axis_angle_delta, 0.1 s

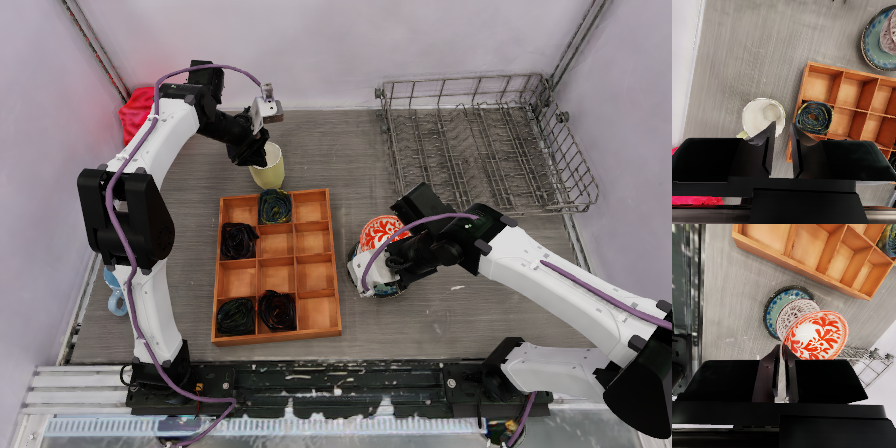R 196 -120 147, 13 42 -90, 88 36 29, 4. L 462 162 153, 21 -65 -73, -96 -27 -3, 20. Camera -114 -8 855, 50 1 -87, -1 -100 -2

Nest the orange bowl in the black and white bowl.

right position: 0.1 0.2 -0.6; rotation: -0.34 0.93 0.15 0.4; gripper: 0.0
left position: 0.0 -0.2 -0.4; rotation: -0.06 1.00 0.00 0.4; gripper: 3.0
